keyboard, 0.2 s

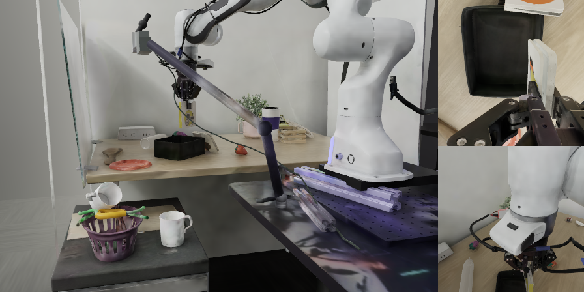R -121 107 1450, 0 100 -1, 83 -1 -56, 14. Camera 306, 0 18 98, 100 0 0

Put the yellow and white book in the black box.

> f1 x14
